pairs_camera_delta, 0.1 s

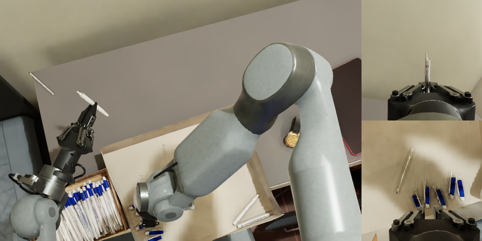R -102 242 1186, -24 29 93, 11 96 -27, 19. L -208 -35 1074, 37 -88 29, 81 16 -56, 9. Camera 1248, 0 -26 -96

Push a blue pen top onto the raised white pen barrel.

R: position x=-1 y=+0 z=+2 rotation rx=+0.0 ry=+0.2 rz=-0.3 grip=+1 | L: position x=+0 y=+0 z=+0 grip=-9
